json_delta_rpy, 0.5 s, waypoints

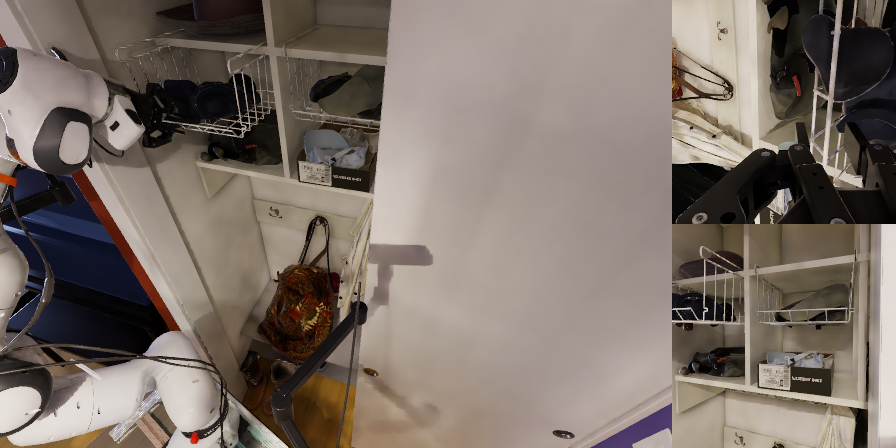R 323 229 246, 78 24 -58, 54 19 82, 32. Camera -68 -495 575, 62 42 -66, 57 -82 0

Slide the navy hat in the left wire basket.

{"arm": {"position": {"x": 8.0, "y": -6.6, "z": 46.9}, "rotation": {"roll": -28.8, "pitch": -1.6, "yaw": 27.3}, "grip": 0.00}}
